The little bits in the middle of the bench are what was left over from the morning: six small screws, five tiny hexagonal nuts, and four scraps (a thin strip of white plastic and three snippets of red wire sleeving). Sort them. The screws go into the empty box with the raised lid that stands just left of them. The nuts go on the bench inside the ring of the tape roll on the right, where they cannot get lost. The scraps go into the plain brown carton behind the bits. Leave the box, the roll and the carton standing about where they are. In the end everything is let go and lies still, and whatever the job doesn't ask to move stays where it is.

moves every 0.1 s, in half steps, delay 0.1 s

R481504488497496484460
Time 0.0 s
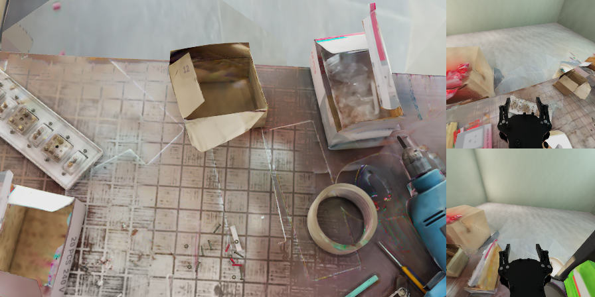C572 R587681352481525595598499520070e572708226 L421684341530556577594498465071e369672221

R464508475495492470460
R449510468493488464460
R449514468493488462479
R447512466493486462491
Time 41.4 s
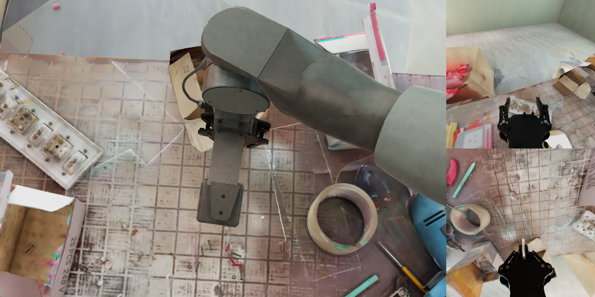C572 R505713323499600501402499521006e565619276 L421684341530556577594498465071e369672221

R503494556504524500495
R498500550502526500495
R497502558500534500495
R497510560502538502495
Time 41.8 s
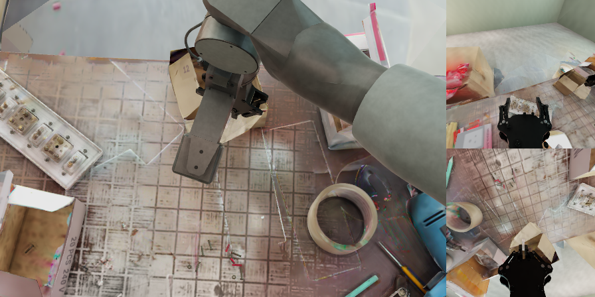C572 R504712334499600503409498541006e559621278 L421684341530556577594498465071e369672221

R497520554502540502495
R497534534502536502495
R496542520502532502495
R499544508500516500495
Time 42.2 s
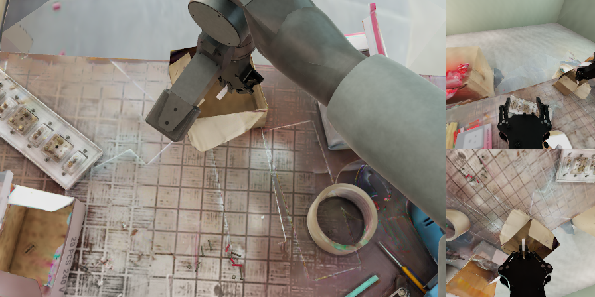C572 R504716344499600505423496564006e553627280 L421684341530556577594498465071e369672221

R498542504
R500538502
R500534500
R500522500
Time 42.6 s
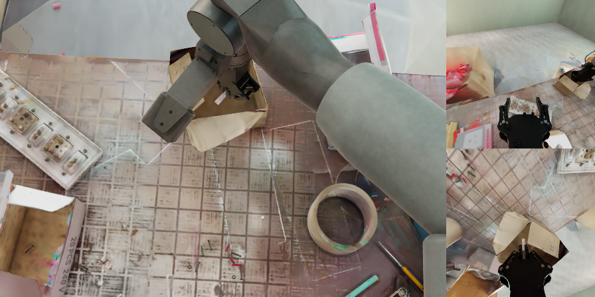C572 R503723345499600505426496567006e551632281 L421684341530556577594498465071e369672221

R500518500
R500516502
R500518500
R500512500
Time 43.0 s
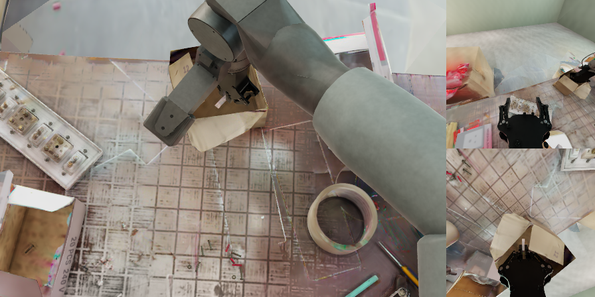C572 R503726345499600505426496567006e550634281 L421684341530556577594498465071e369672221

R500512500
R500514502
R500516500
R500512500
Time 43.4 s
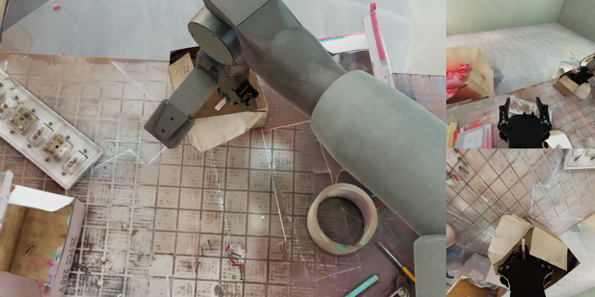C572 R503729345499600505426496567006e550635281 L421684341530556577594498465071e369672221

R500506500
hold
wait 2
R500500502500500500514
R500496500500500500506
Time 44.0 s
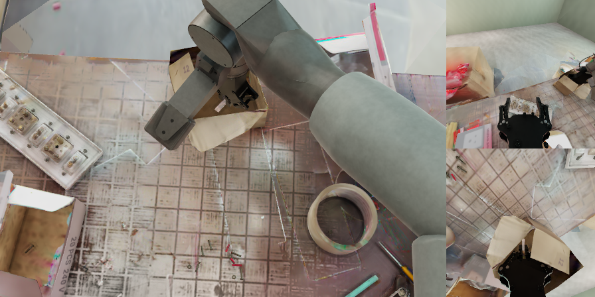C572 R503730345499600505426496567006e549635281 L421684341530556577594498465071e369672221

R502472500
R502446500
R501420494
R500406482500496502500
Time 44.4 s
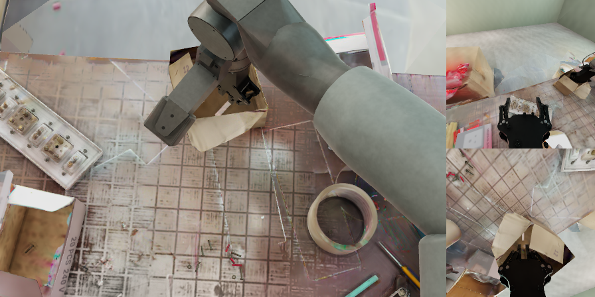C572 R504721344500600505426497567012e552630280 L421684341530556577594498465071e369672221

R500434458500492502500
R499468440500492500500
R500486426498490498500
R498494428500490500500
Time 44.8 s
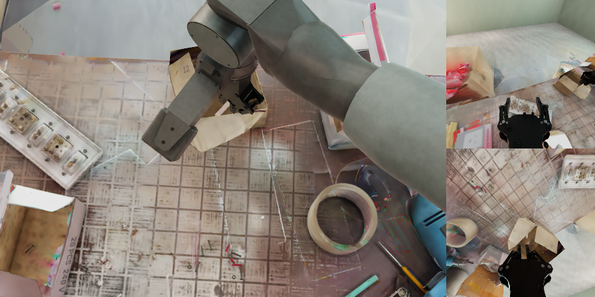C572 R504713335500600504423497564012e558622278 L421684341530556577594498465071e369672221

R500502428500490500500
R501506438498492500500
R501512442498490500500
R501520438500488500500
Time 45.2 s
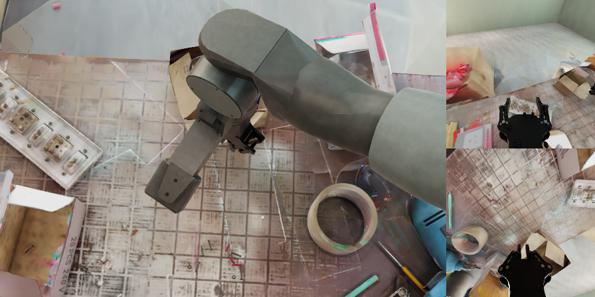C572 R503714321499600504419497559012e565617276 L421684341530556577594498465071e369672221

R502516454500492498500
R502518458498492498500
R500524454498490500500
R502532448498488500500
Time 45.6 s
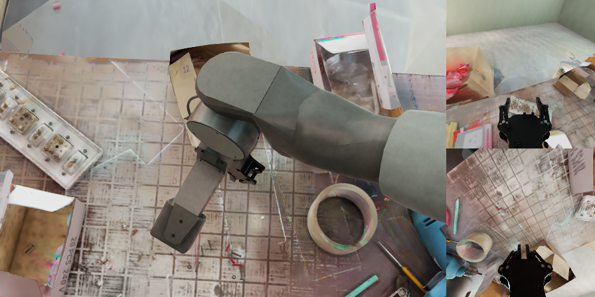C572 R503718311499600503415498553012e567616275 L421684341530556577594498465071e369672221

R502532452498488498500
R502532458498488498500
R501530462498488500500
R501528466498488500500
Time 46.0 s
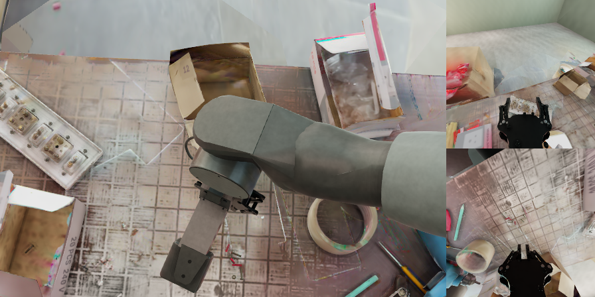C572 R503724303499600502411498545012e568617275 L421684341530556577594498465071e369672221

R501526470498488498500
R502524472498488498500
R500520474498488500500
R501514484498492500500e508518503
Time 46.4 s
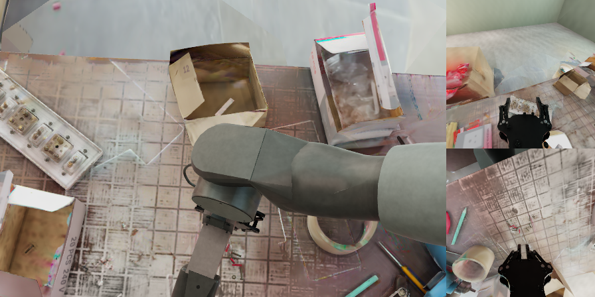C572 R504729297500600502407499538012e568618275 L421684341530556577594498465071e369672221

R501510488498492500500e508518503
R497510486498492500500
R497510486498492500500
R497506490
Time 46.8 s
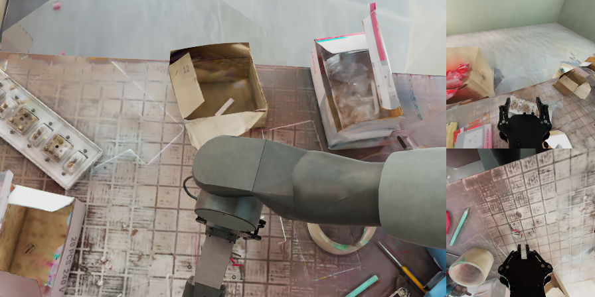C572 R504732295500600501405500532012e569621276 L421684341530556577594498465071e369672221

R501506490
R501508488
R501510488498498500500
R499506494
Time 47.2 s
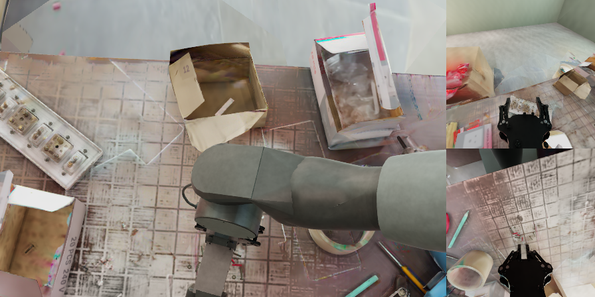C572 R503733293500600500405500531012e569621276 L421684341530556577594498465071e369672221

Re504510502
Re506510501
hold
hold
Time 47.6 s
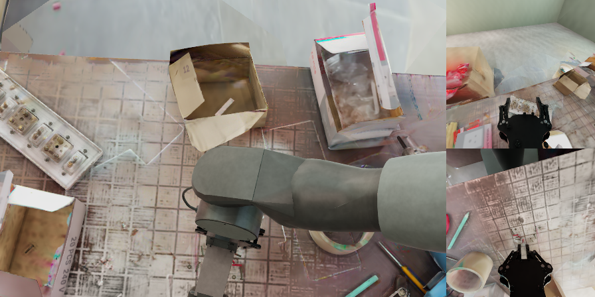C572 R504734292500600499405500530012e569623276 L421684341530556577594498465071e369672221

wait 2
R500506500
R500512498
R500514498
R502516498
R502518498
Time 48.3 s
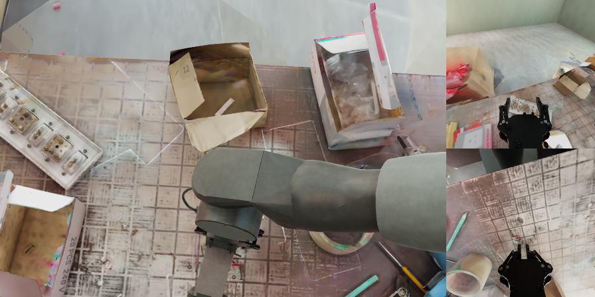C572 R503735292499600500405500530012e569624277 L421684341530556577594498465071e369672221

R502516498
R500508498
R500506498e504512502
R500506498e504512502
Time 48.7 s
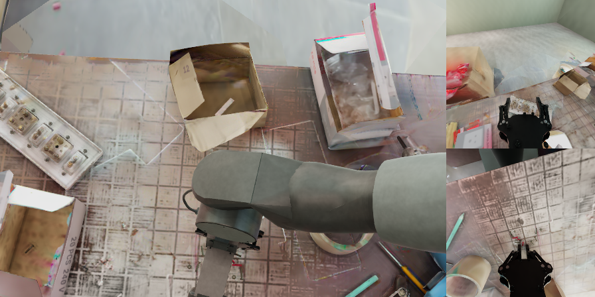C572 R503737292500600500405500530011e569625277 L421684341530556577594498465071e369672221

R500506498
R500506498
R502506498
R502506498
R500506498
R500504498500500500489
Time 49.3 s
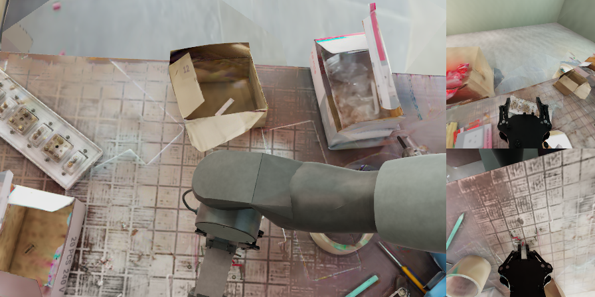C572 R503737292500600500405500530011e569626277 L421684341530556577594498465071e369672221

R502504498500500500489
R502504498
hold
hold
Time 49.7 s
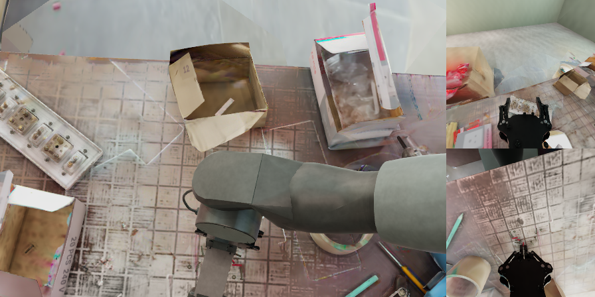C572 R503737292500600500405500530001e569626277 L421684341530556577594498465071e369672221

hold
R502470498
R502438498
R496450504
R496480504
hold
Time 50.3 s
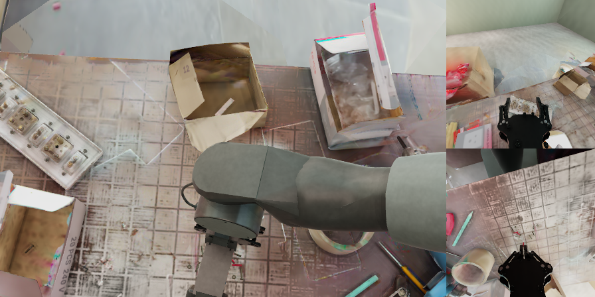C572 R503730292500600500405500530001e571622276 L421684341530556577594498465071e369672221

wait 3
R501474534502506500500
R500448570502514500500
R499434600504518502500
R497436607504518502500
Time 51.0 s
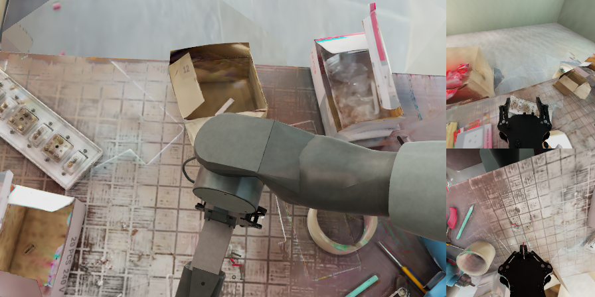C572 R504724300500600500407500536001e571620275 L421684341530556577594498465071e369672221

R498452595504516502500
R497466581504514502500
R500476568502512500500e468490505
R498484568502512500500e462494507
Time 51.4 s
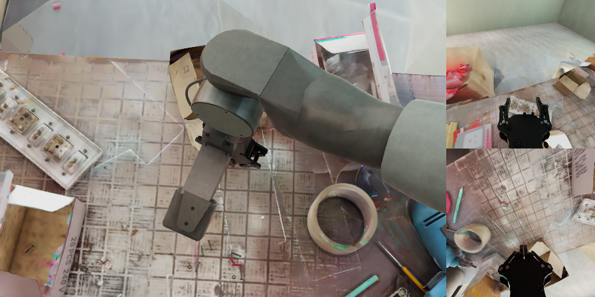C572 R504715318499600501411499545001e567619276 L421684341530556577594498465071e369672221

R502486576504514500500
R503492556502512500500
R503498554502514500500
R499502562502516500500
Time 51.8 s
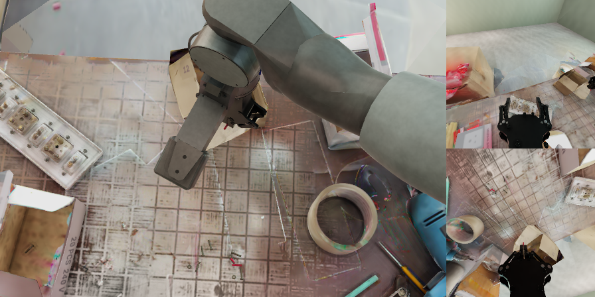C572 R504712331499600503415498553001e561620277 L421684341530556577594498465071e369672221

R499510564502518502500
R499518556502518502500
R501532538500516500500
R500542524500516500500
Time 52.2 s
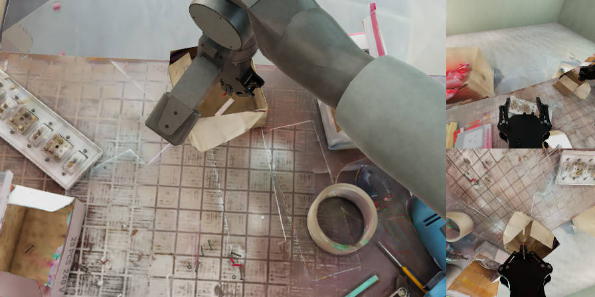C572 R504713342499600505422496563001e555626279 L421684341530556577594498465071e369672221

R499546510500510500500
R498544504
R500540502
R500534500
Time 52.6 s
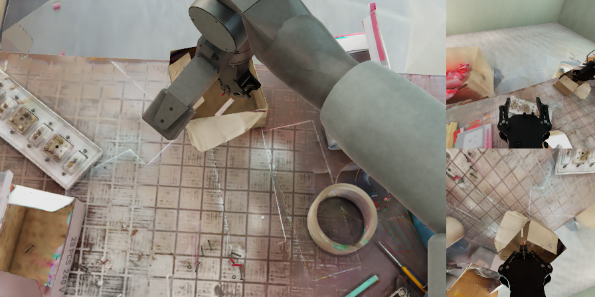C572 R504721345499600505426496567001e552631280 L421684341530556577594498465071e369672221

R500522500
R500518500
R500518502
R500518500
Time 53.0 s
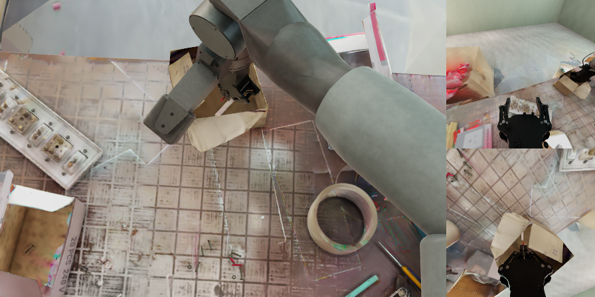C572 R503726345499600505426496567001e551634281 L421684341530556577594498465071e369672221

R500512500
R500512500
R502516502
R502518502
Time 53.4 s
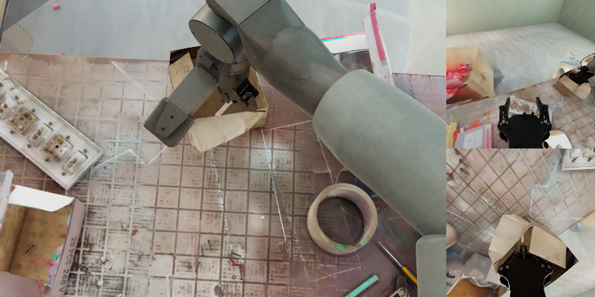C572 R503728345499600505426496567001e550635281 L421684341530556577594498465071e369672221

R500512500
R500504500
hold
hold
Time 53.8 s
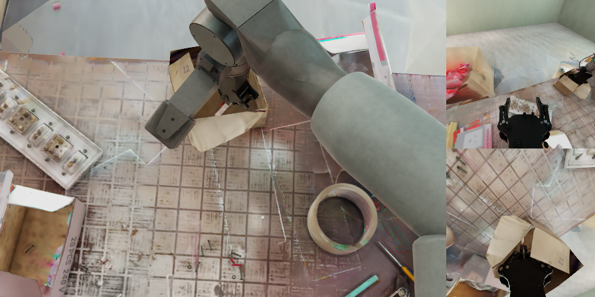C572 R503730345499600505426496567001e550636281 L421684341530556577594498465071e369672221

R500500500500500500514
R500498500500500500512
R502472500500500500509
R502448500
R499420494502502500500
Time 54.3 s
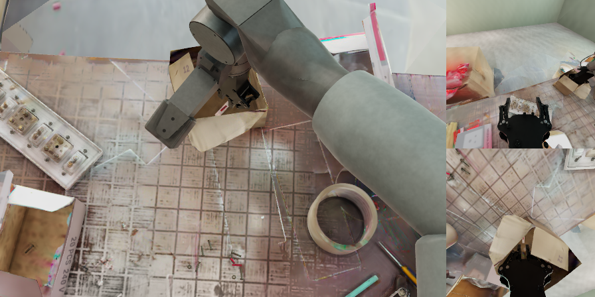C572 R504727344499600504426497567012e551634281 L421684341530556577594498465071e369672221

R499410484502506500500
R489434461500508502500
R483468441500508502500
R482486427498508500500
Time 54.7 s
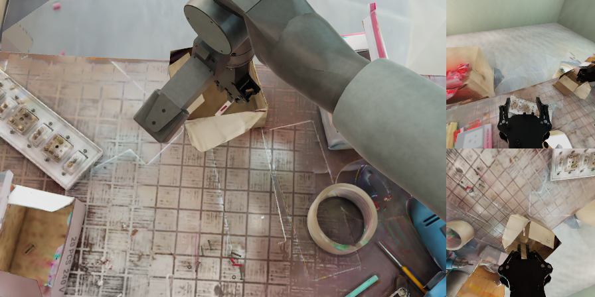C572 R503714339499600505430496571012e556624279 L421684341530556577594498465071e369672221

R482494427498508500500
R480502429500508502500
R480508429500508502500
R482512429498510500500
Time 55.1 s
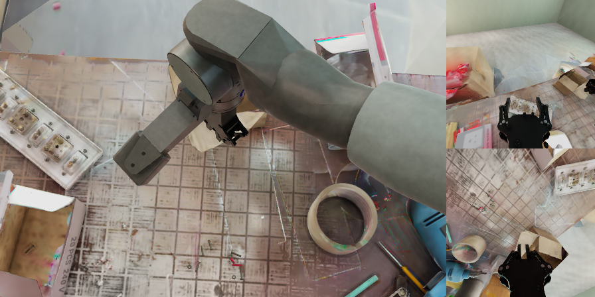C572 R499714325499600504435496576012e561619277 L421684341530556577594498465071e369672221

R480516429498510500500
R483516445498508500500
R485520445498510500500
R483526439498512502500
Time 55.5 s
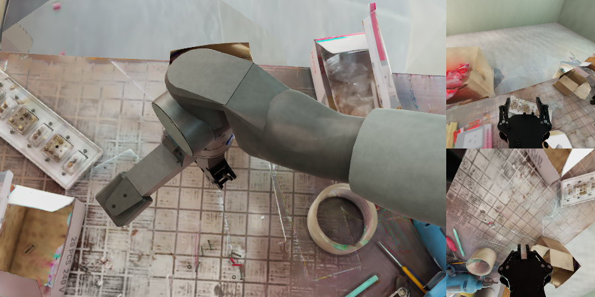C572 R496717312500600504442497581012e562618277 L421684341530556577594498465071e369672221

R488518455498506502500
R491518461498508500500
R486524455498514500500
R483530445496514500500e505540510
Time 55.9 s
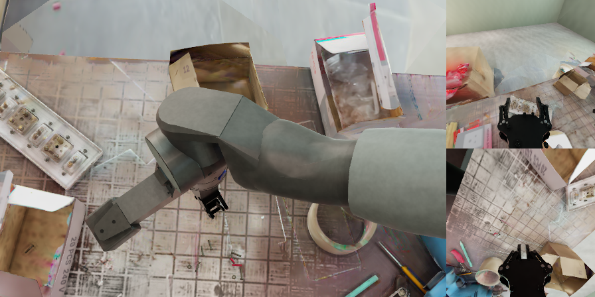C572 R494721304500600504449497586012e563621277 L421684341530556577594498465071e369672221

R486530449496514500500e507544509
R486528453496514502500
R486524455496514502500
R489520461498514502500
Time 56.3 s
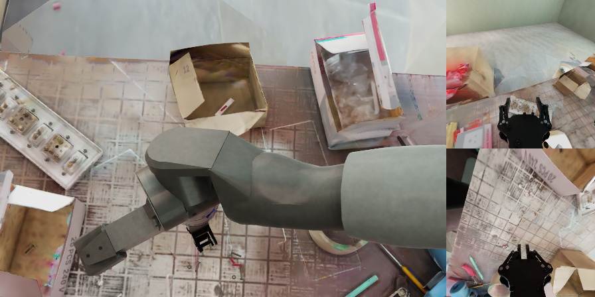C572 R491727295500600502459498591012e563628279 L421684341530556577594498465071e369672221

R489520465498514500500
R491518467496514500500
R489516471496514502500
R492510481498508502500
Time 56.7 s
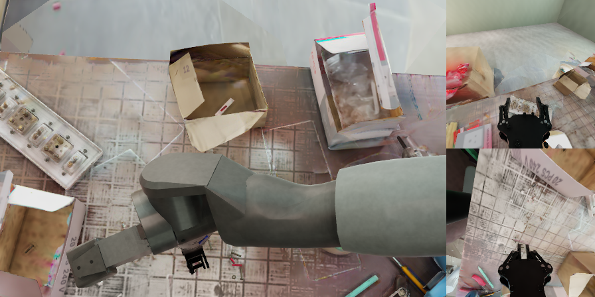C572 R490730289500600502469499595012e563634280 L421684341530556577594498465071e369672221

R495508484498508500500e494504501
R495506486498510500500e492500501
R497508488500508498500
R499506490
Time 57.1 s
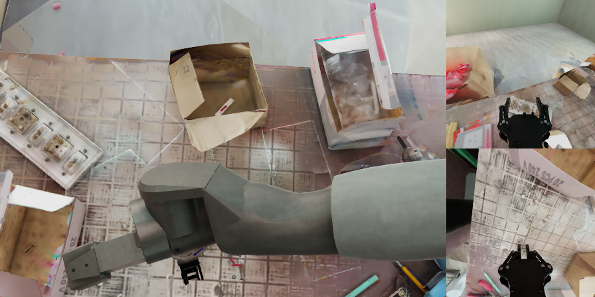C572 R489732286500600501475499597012e563636280 L421684341530556577594498465071e369672221

R495506486498502502500
R495506486
R497506486498504500500e490488501
R497502490e488480501
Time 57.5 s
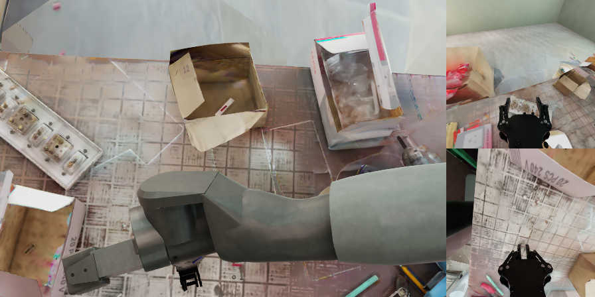C572 R488733283500600500478500597012e563638280 L421684341530556577594498465071e369672221

hold
hold
hold
hold
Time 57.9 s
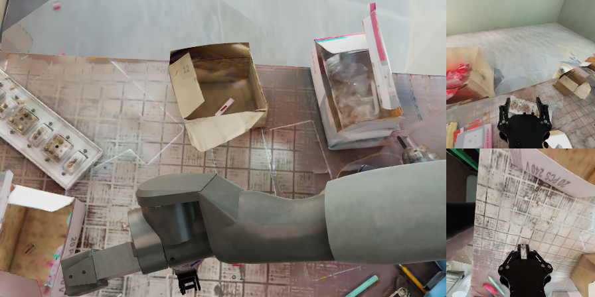C572 R488733283500600500478500598012e562637280 L421684341530556577594498465071e369672221

R500508500
R500514500
R500516498
R500510498e488482501
R500512500e486476501
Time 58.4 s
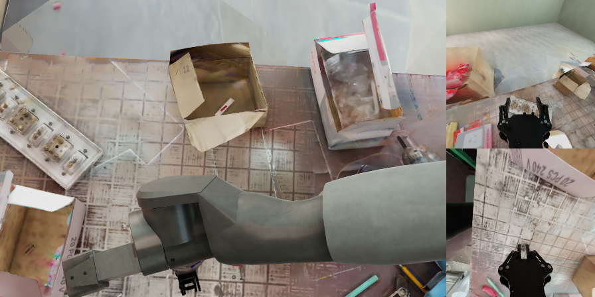C572 R488736282499600499479501598012e561637280 L421684341530556577594498465071e369672221

R503512508
R502512504
R502508500
R502508500e494494501
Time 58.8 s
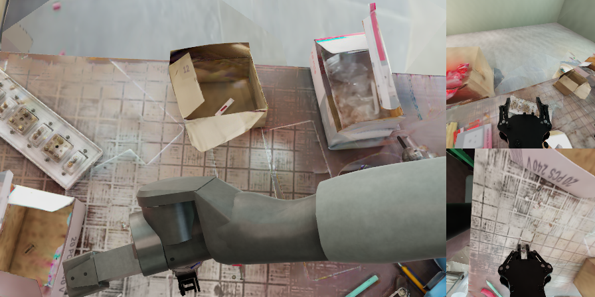C572 R488737283500600500478500598012e559635280 L421684341530556577594498465071e369672221

R502508500e494494501
R502508500
R502508500
R502508500
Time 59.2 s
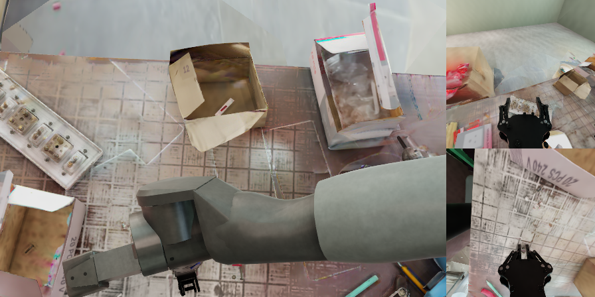C572 R488737283500600500479500598012e559634280 L421684341530556577594498465071e369672221

R502508500
R502508500
R502508500500498500489
R502508500500498500489
R504504502502500500495
R504504502
